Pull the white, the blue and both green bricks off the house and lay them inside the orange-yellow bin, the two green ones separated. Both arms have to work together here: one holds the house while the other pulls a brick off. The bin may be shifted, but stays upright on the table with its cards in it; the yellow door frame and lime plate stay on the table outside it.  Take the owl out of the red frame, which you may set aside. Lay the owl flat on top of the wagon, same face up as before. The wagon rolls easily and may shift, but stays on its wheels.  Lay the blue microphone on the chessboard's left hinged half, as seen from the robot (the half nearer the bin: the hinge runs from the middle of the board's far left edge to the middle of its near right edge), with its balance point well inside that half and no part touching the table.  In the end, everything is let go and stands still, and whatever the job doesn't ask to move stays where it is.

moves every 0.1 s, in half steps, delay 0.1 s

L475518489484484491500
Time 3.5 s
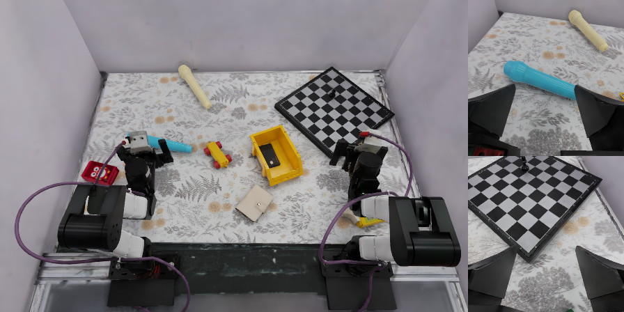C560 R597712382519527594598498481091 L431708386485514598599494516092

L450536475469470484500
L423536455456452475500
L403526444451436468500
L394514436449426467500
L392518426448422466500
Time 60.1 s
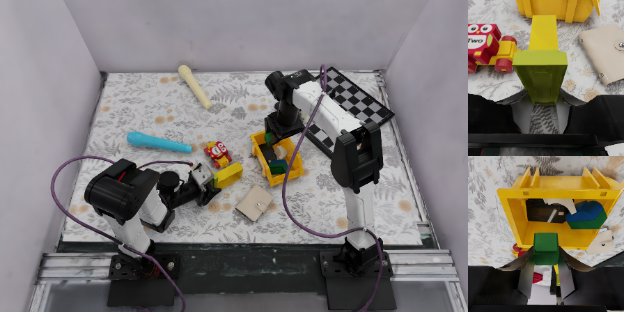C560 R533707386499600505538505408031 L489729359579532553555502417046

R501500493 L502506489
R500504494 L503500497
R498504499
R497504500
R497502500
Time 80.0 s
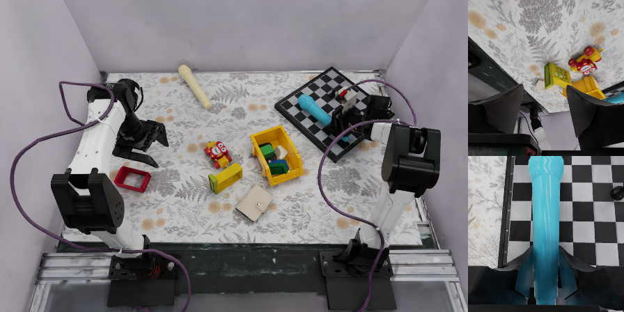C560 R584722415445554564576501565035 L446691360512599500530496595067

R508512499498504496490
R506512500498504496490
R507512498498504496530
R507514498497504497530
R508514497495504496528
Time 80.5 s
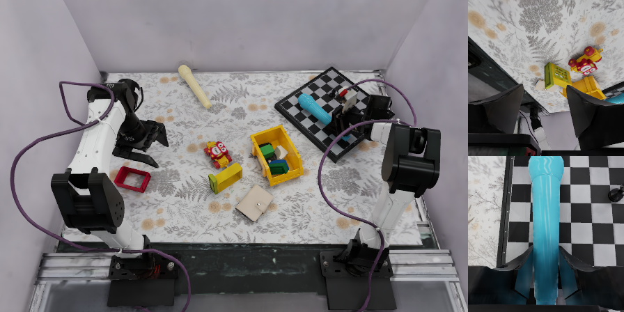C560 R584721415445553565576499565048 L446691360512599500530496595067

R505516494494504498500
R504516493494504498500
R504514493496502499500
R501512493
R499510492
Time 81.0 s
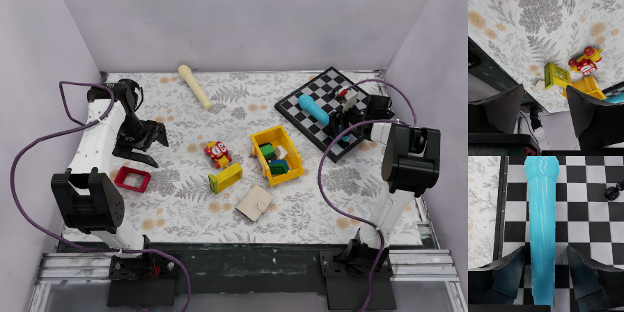C560 R585722416447554566577498563063 L446691360512599500530496595067

R498506493
R511466493
R524426494502502501500
R521398484499502502500
R520372480
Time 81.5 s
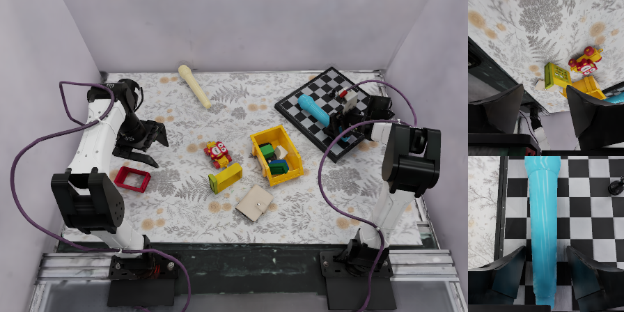C560 R586722414448556564578500563063 L446691360512599500530496595067

R509360489507498501500
R500370494510496501500
R491418495504494501500
R485460493500494503500
R485476493500494503500
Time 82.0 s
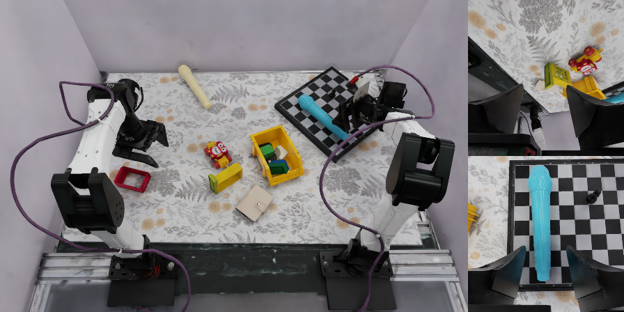C560 R589706413449556565579499562063 L446691360512599500530496595067

R489474498503496503500
R492472501506496502500
R493470502506496502500
R493470502506496502500
R493470502506496502500
R493472502506496502500
R493470505506496502500
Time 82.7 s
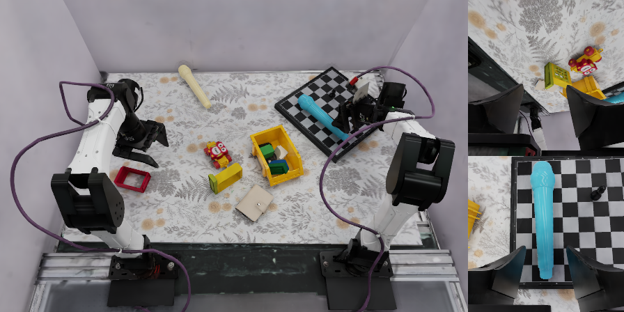C560 R588707412449557564578501562063 L446691360512599500530496595067

R495472506507498501500
R498476506506498500500
R499488502
hold
R500504500
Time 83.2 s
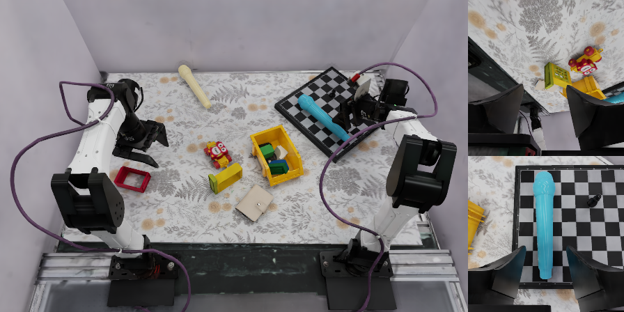C560 R588702412447555565577499563063 L446691360512599500530496595067

R500506500
R500506500
R500504500
R500504500
R500504500
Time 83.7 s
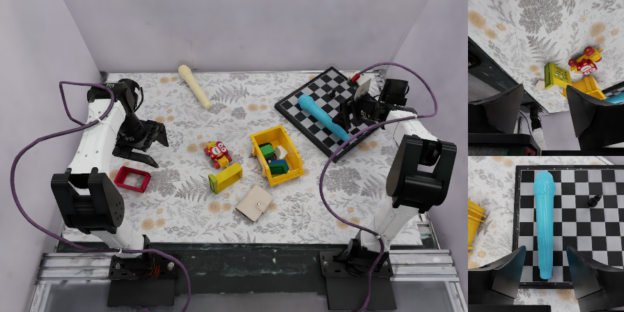C560 R588702412447555565577499563063 L446691360512599500530496595067

R500504500
R500504500
R500504500
hold
R500504500
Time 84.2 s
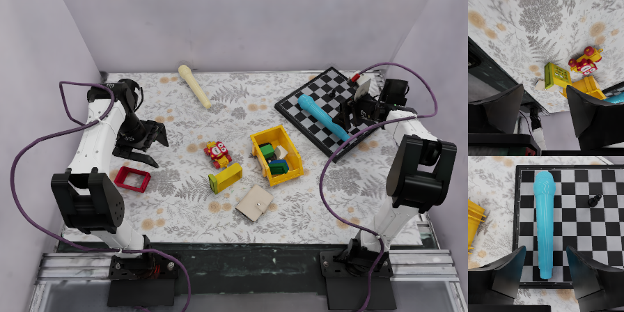C560 R588703412447555565577499563063 L446691360512599500530496595067

R500504500
hold
hold
R500504500
R500504500
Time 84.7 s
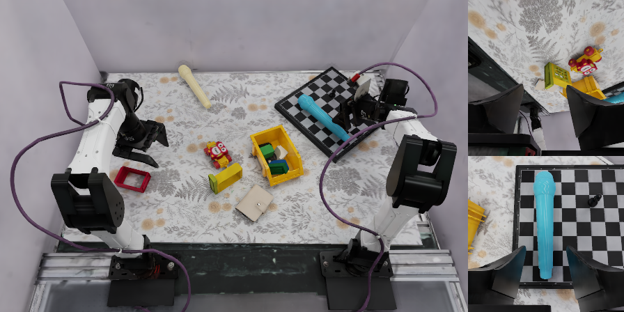C560 R588703412447555565577499563063 L446691360512599500530496595067

done
